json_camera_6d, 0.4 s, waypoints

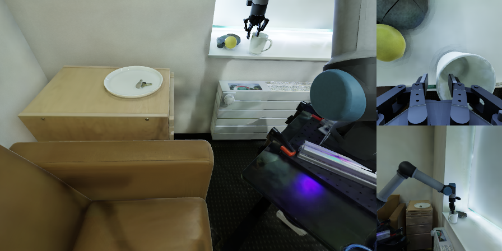R 360 -503 1016, 1 70 71, 100 -4 2, 34. Camera 516, 5 -70 -71
{"arm": {"position": [0.360, -0.503, 1.016], "rotation": [-0.044, -0.712, 0.701, 0.999, -0.039, 0.023], "gripper": 0.034}}

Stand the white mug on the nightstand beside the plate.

{"arm": {"position": [0.359, -0.499, 1.019], "rotation": [-0.044, -0.704, 0.708, 0.999, -0.039, 0.024], "gripper": 0.000}}
